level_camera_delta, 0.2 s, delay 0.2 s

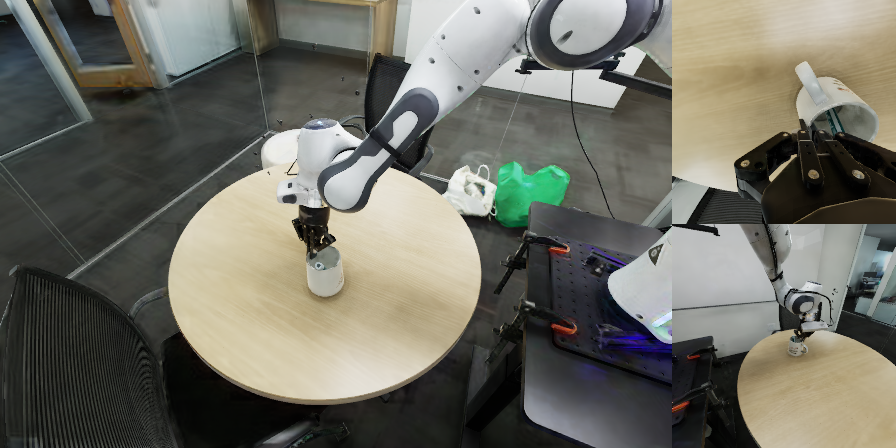R -72 647 561, -10 99 -13, 76 0 -65, 7. Camera 741, -1 70 72, 100 1 0

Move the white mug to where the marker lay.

R558465502499486500493
